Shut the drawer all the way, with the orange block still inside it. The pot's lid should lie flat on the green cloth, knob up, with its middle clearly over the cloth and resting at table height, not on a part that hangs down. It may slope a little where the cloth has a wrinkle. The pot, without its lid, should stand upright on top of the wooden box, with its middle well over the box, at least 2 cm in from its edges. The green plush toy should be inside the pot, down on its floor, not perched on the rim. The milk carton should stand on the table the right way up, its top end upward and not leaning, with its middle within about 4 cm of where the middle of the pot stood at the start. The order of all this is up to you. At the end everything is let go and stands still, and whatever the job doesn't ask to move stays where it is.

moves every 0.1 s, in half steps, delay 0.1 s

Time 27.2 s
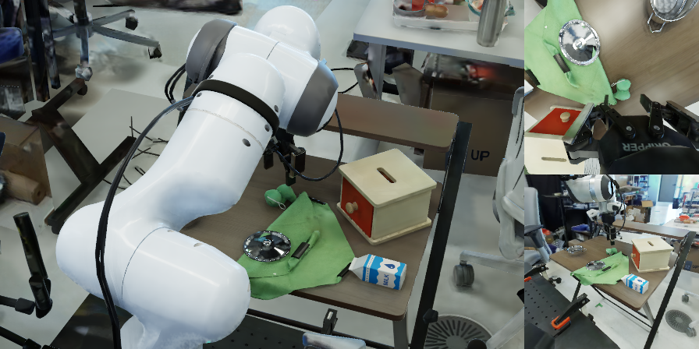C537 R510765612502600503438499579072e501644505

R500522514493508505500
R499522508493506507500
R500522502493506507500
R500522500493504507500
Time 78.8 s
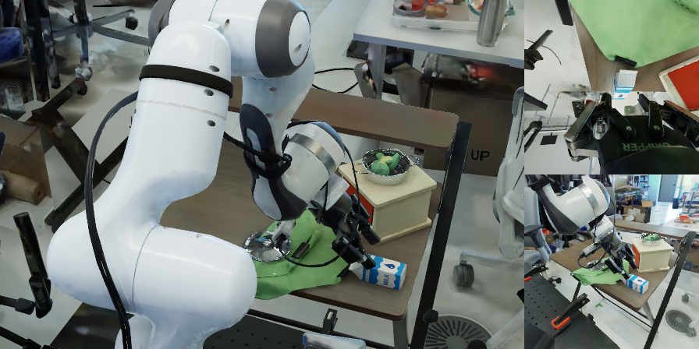C537 R556769552562577488522497597066e491624499

R516562501494506499500
R511550506496504499500
R510540509
R506528509
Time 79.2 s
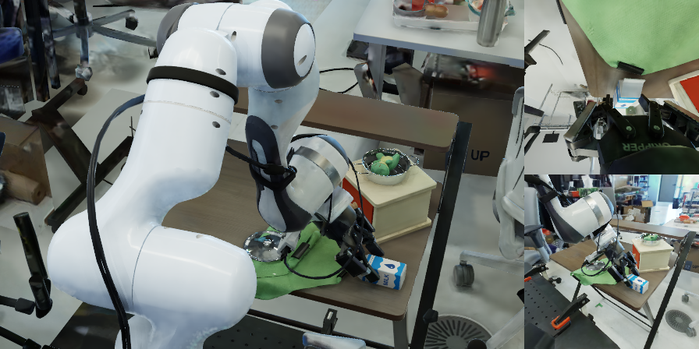C537 R559776551562577485523499597066e493629502

R505522507
R503516508
R503514506
R503514506498504500460
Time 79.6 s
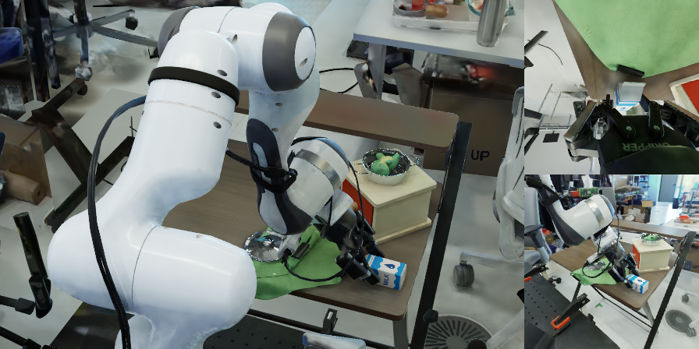C537 R559778551562577485524500597066e493631502

R503514506498504500460
R501514504498504500460
R500510502498502500460
R500506500498502500460
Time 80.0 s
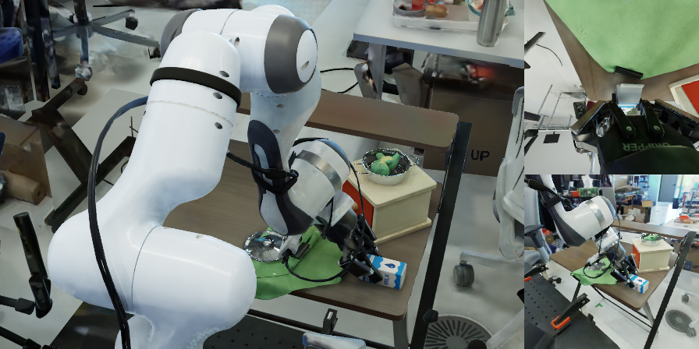C537 R559779552562577485524499597040e493632503

R498504498498502500463
R497504496498502500464
R497504496498500500464
R497504496
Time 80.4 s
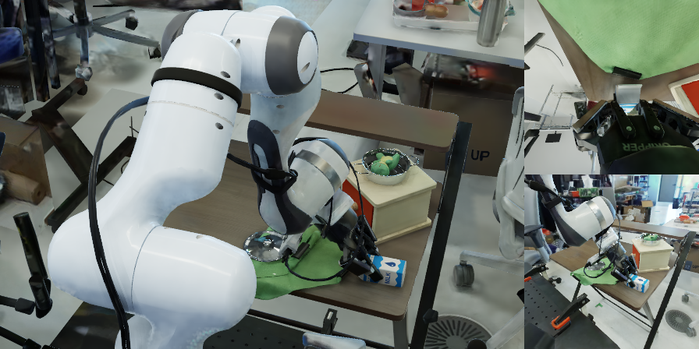C537 R560779552562577484525499597037e494632503

R497504496
R497504496
R497504496
R497488496
R497474496
R497444496
R497416496
R497418496
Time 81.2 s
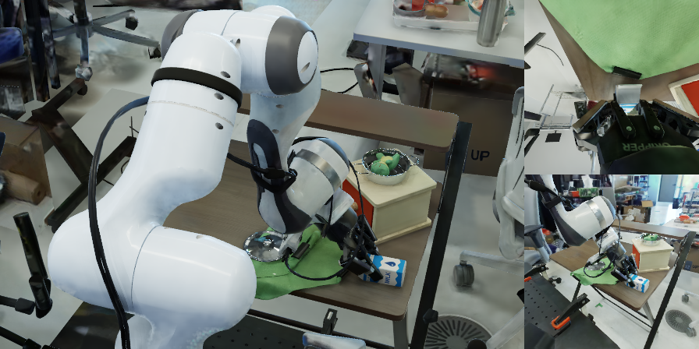C537 R560778553562577484525500597037e494632503

R497428492
R493448485
R493462483
R493470483
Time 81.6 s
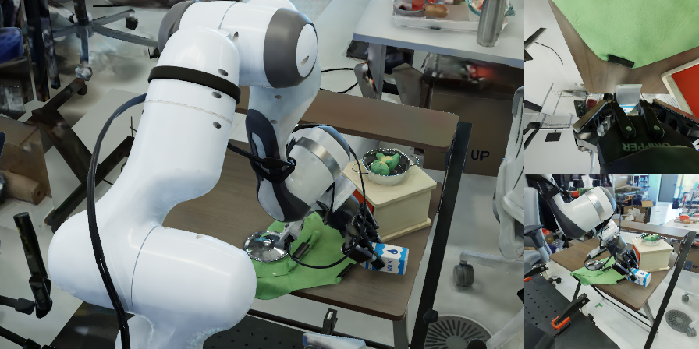C537 R560772554562577484525499597037e493628501

R494470487
R494470491
R497476494
R497484496
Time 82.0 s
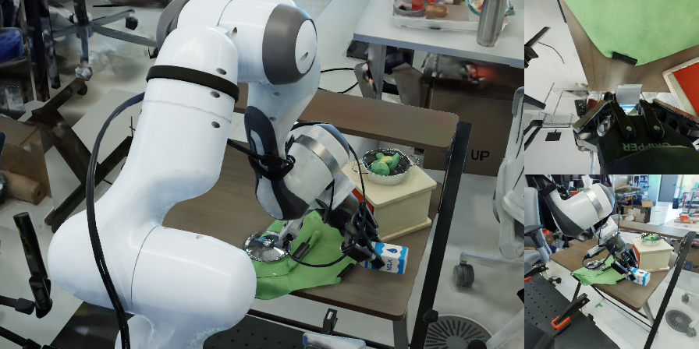C537 R559770552562577484525500597037e493626499

R500494498
R500502500
R500506502
R502506502
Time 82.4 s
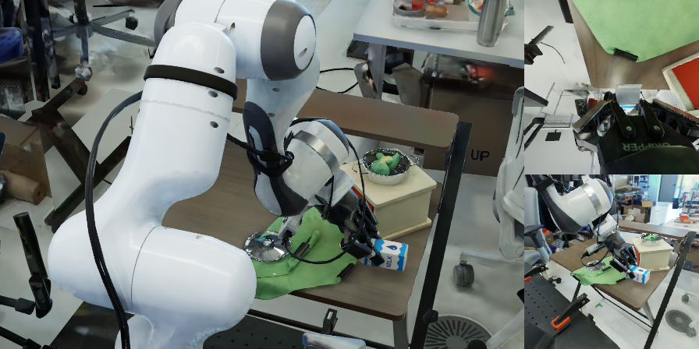C537 R559768551562577484525500597037e492624498

R503506504
R503506504
R503506504
R503506504
R503506504
R503506504
R503504504
R503504506
R503502508
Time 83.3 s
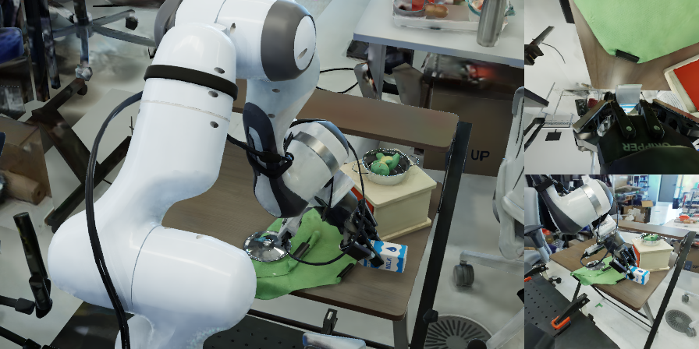C537 R559768551562577484525500597037e492624498

R503500506
R503500506
hold
hold
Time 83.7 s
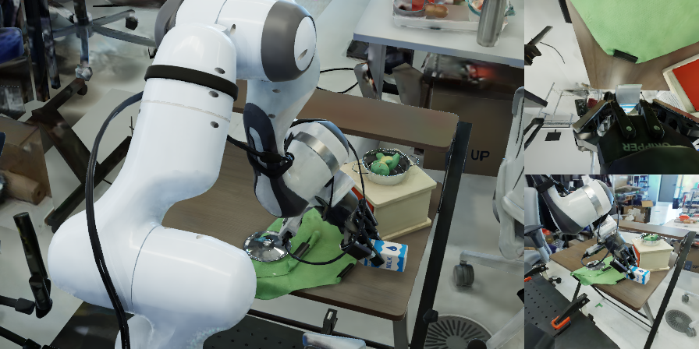C537 R559768552562577484525500597037e493624498

hold
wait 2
R475488510506504513490
R451476520512506524490
R428464532518508536490
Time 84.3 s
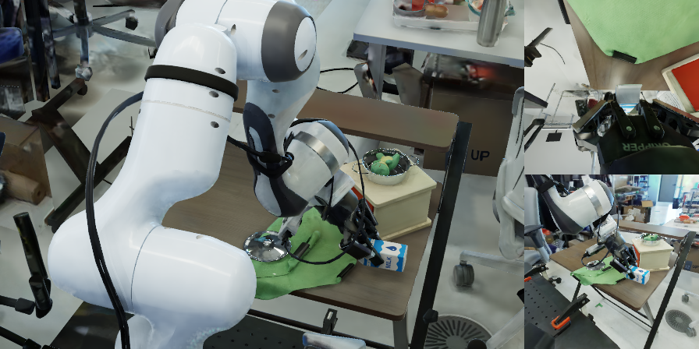C537 R558769553561578484526500596037e493624498

R417452536523506543490
R412448533524506545490
R409448525523506543490
R406454520521504539490
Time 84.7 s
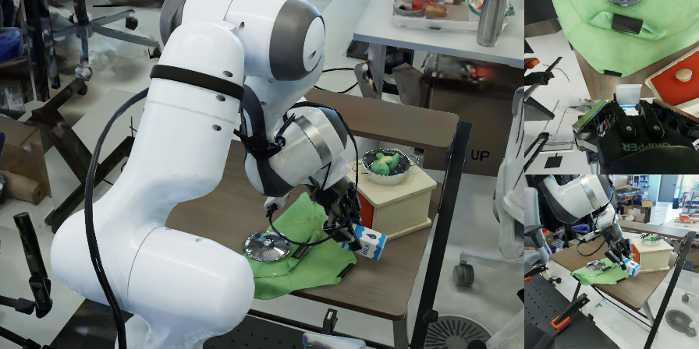C537 R548765560544589489533495594037e495620494

R402458520520504537490
R402466520520504537490
R404470522521504539490
R408474521523506541490
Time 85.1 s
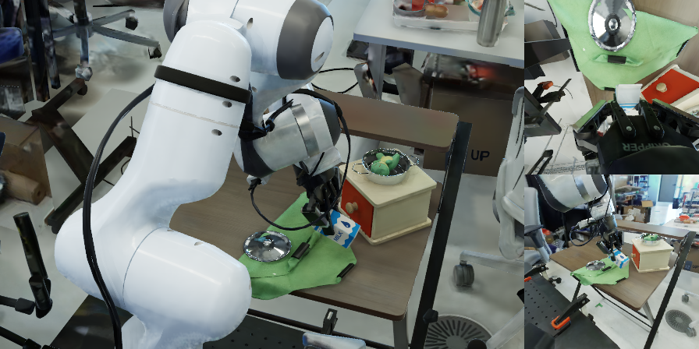C537 R534761566527596496538493592037e498615489

R411476523525506540490
R411480523525506538490
R411482523522506535490
R409486525522506533490
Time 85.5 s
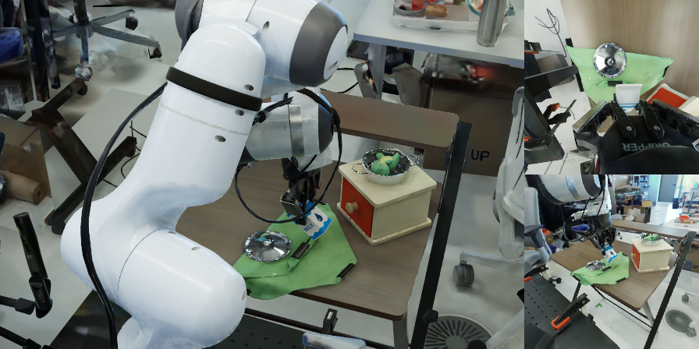C537 R521759571506600506544492590037e502614485

R407490528522506533490
R406494530522506533490
R408498532519506531490
R410500533519506531490
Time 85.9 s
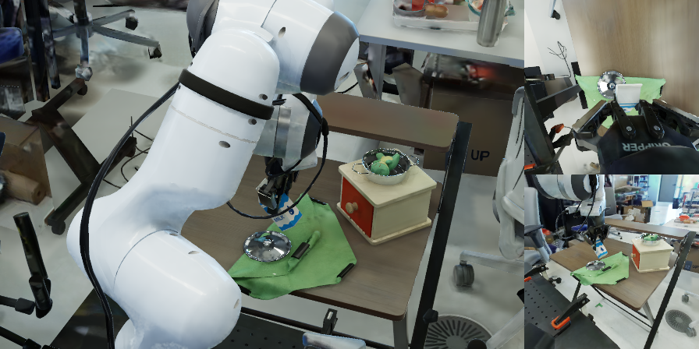C537 R507757577490598515549492587037e506615483

R413502535521508531490
R413502537522508533490
R413502535522508533490
R413502537522508533490
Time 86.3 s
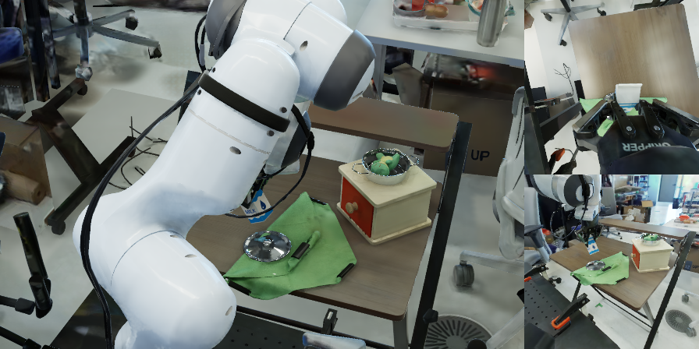C537 R493757583475594523553493585037e511619483

R413500537522510533490
R411500537522510533490
R411500537520510533490
R411500537520510533490
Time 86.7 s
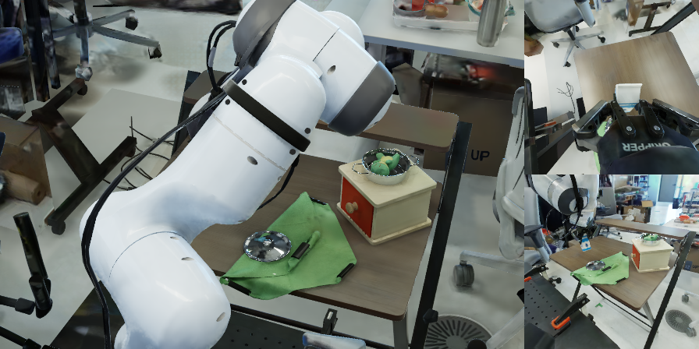C537 R480757589461586533558495582037e519627483

R412500541522510533490
R419502540522510535490
R425504539525512538490
R436518539522512533490
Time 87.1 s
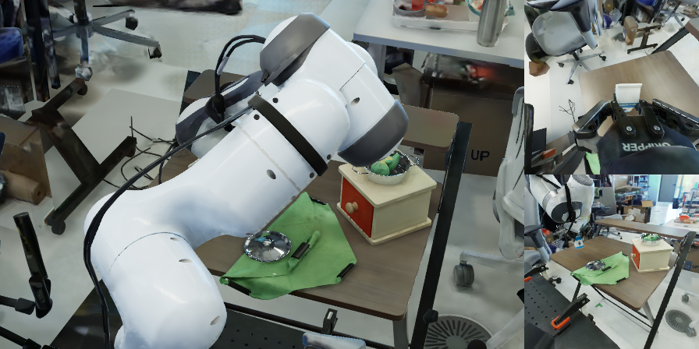C537 R467757593449576541561498579037e525638484

R441532538516510526490
R459528531513508516490
R468534528510504509490
R477536522507502503490
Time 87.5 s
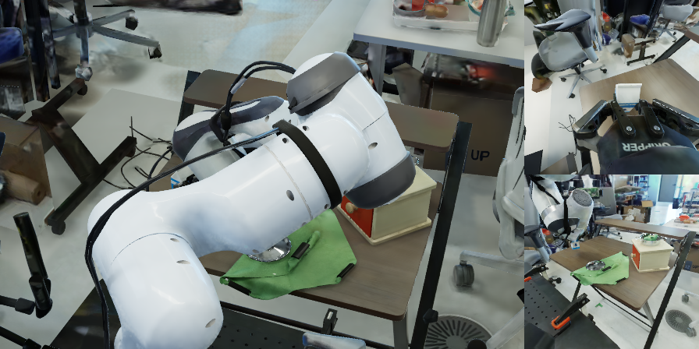C537 R459761597441566548564502577037e531653485

R485538519
R487538516
R490534512503502495490
R493534509503502493490
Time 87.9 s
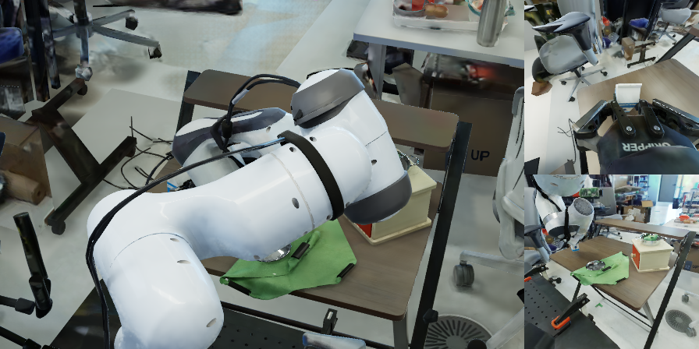C537 R457765598439563549564503576037e532660486

R497532507503502493490
R499530504503500491490
R499528504503500491490
R499528504503500491490
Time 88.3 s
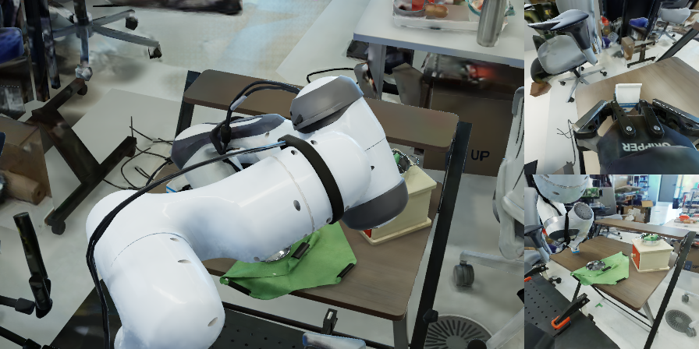C537 R456768599440563549565503576037e531663487

R499526504503500491490
R499522504503500491490
R498518502503500493490
R498514502503500493490
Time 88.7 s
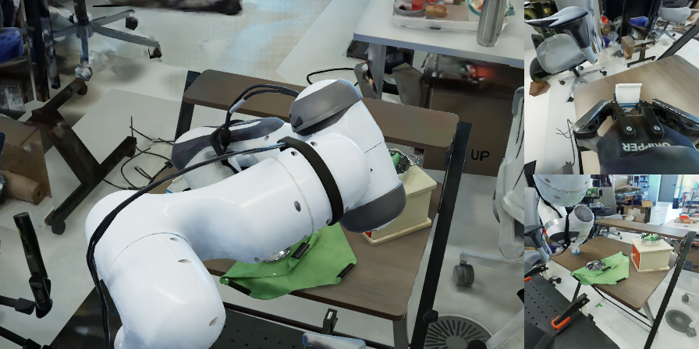C537 R456770599440563549565503576037e531664487

R498512502503500493490
R500510502503500491534
R500510500503500491534
R498508500501500494534
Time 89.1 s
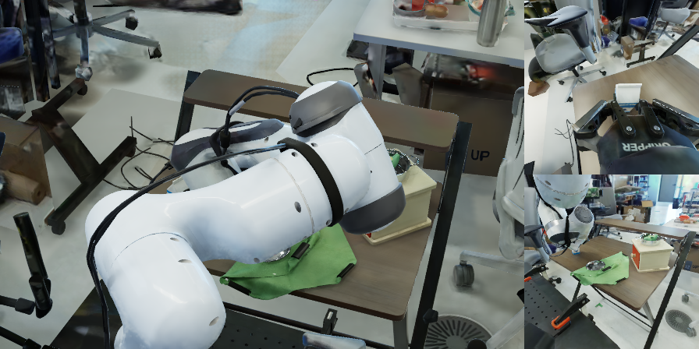C537 R456771599440563550565502576041e531665487

R498506498499500496525
R500502500500500498516
R504500499498500498506
R504498499
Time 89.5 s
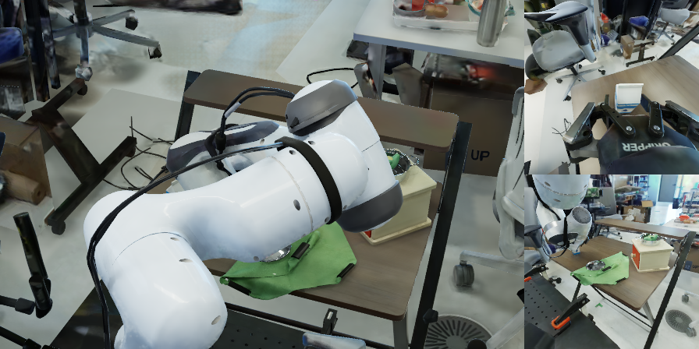C537 R456772600441564550565499576070e530665489

R504498497
R502498498
R501498496
R501498496
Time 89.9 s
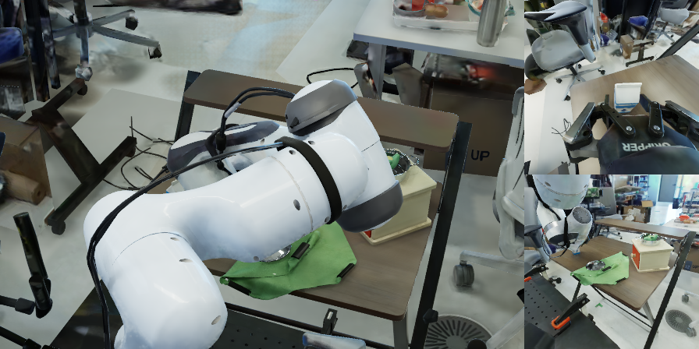C537 R456772600442564550565499576070e530665489

R499498496
R499498496
R497500494
R497500494
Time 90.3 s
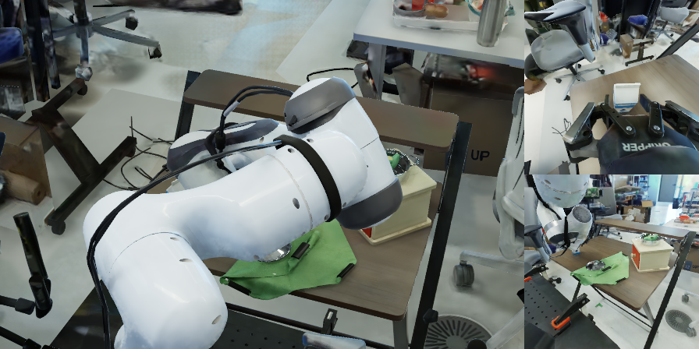C537 R456772600442564550565499576070e530664489

R497500494
R497500494
R497500494
R499500496
hold
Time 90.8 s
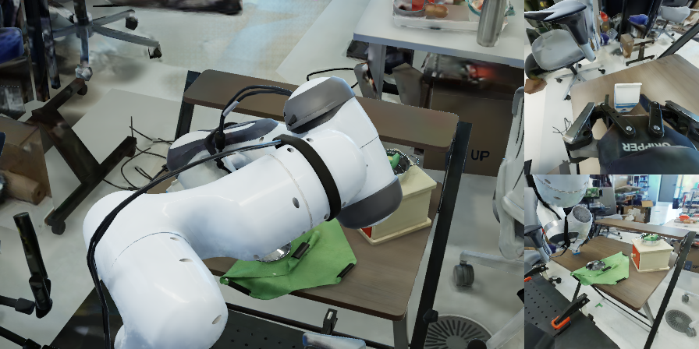C537 R456772600442564550565500576070e530664489

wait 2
R516478485
R532458472
R544436462
R547418456
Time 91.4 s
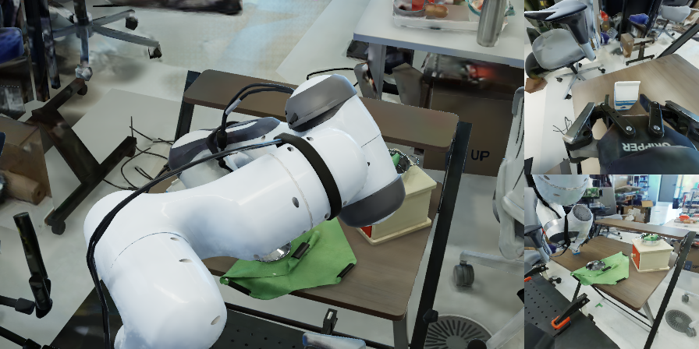C537 R458770598442565549565500576070e531661487

R540404459500500502511
R532398462500500502511
R523396468500500502517
R517394471500500502508
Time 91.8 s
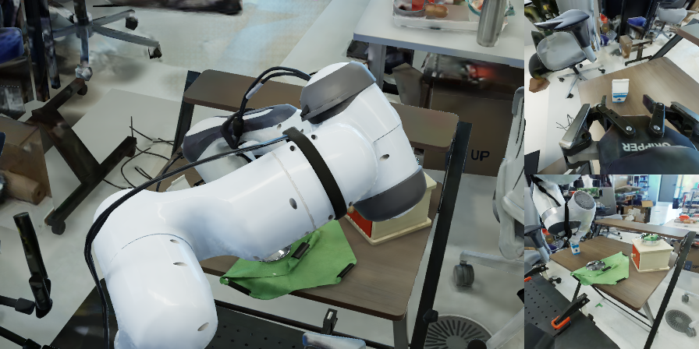C537 R465759593442565550565500576082e535652479

R511422480500500502507
R506450489
R501472496
R499482504
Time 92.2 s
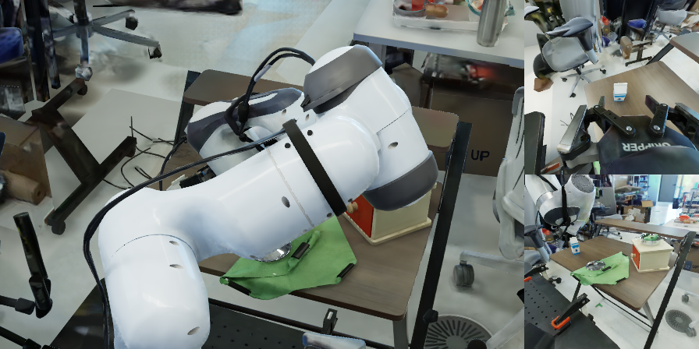C537 R467749589442566549564500576089e536644473

R497482509
R500482510
R502484510
R503488508
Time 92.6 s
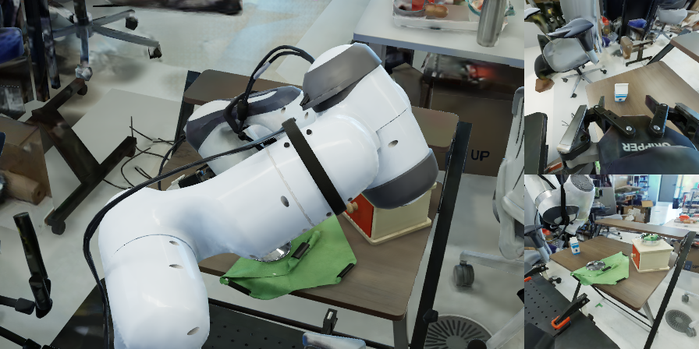C537 R467748589442565549565501576089e536643473

R503494506
R502498502
hold
hold
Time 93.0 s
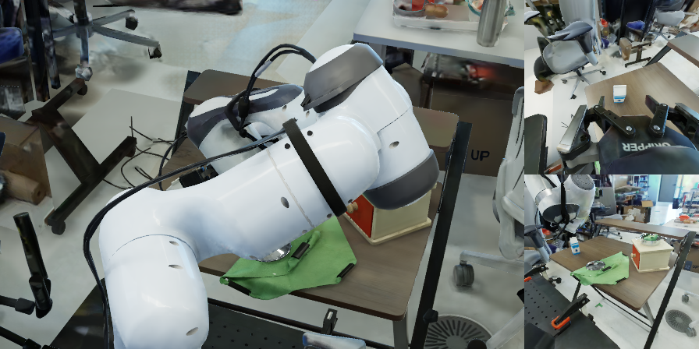C537 R467747590442565550565501576089e536643472

hold
hold
hold
hold
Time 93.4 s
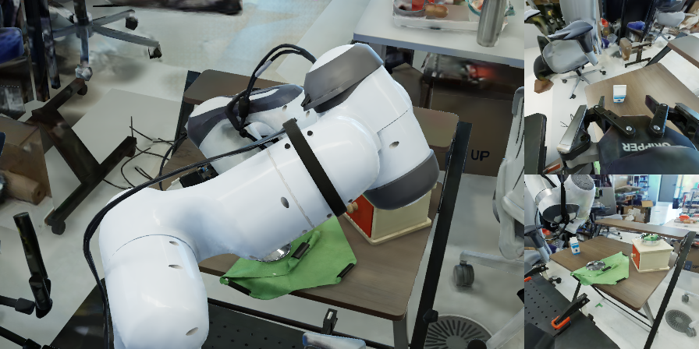C537 R467747590442565550565500576089e536643472

hold
hold
hold
hold
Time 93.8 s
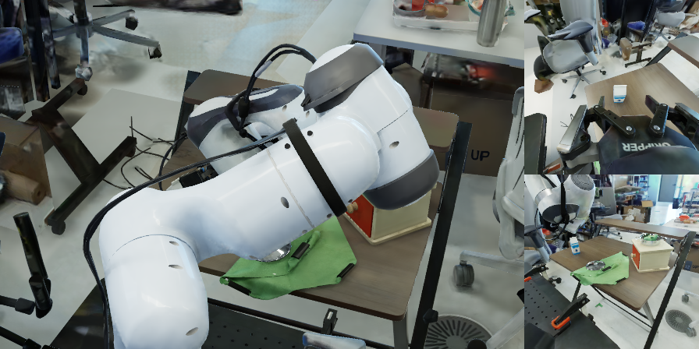C537 R467747590442565549565500576089e536643472

hold
hold
hold
hold
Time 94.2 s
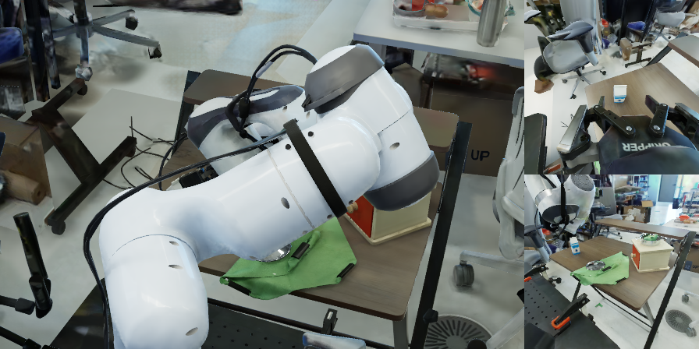C537 R467747590442564549565500576089e536643472

done
